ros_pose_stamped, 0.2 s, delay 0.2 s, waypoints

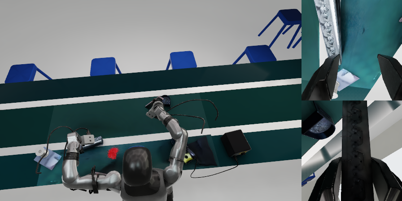R 474 -115 177, 76 -1 -65, 43 76 49, 35. L 220 349 147, -2 9 -100, -97 -23 0, 51. Camera -98 -43 1153, 51 -3 -86, -9 -100 -2
right_pose: {position: {x: 0.4742, y: -0.1154, z: 0.1769}, orientation: {x: 0.319, y: 0.852, z: 0.141, w: 0.392}}
right_gripper: {position: 0.0347}
left_pose: {position: {x: 0.2198, y: 0.3487, z: 0.1470}, orientation: {x: -0.782, y: 0.621, z: 0.038, w: 0.028}}
left_gripper: {position: 0.0509}

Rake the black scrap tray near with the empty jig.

right_pose: {position: {x: 0.5024, y: -0.1379, z: 0.2019}, orientation: {x: 0.225, y: 0.832, z: 0.052, w: 0.504}}
right_gripper: {position: 0.0000}
left_pose: {position: {x: 0.2209, y: 0.3487, z: 0.1464}, orientation: {x: -0.781, y: 0.622, z: 0.042, w: 0.028}}
left_gripper: {position: 0.0518}
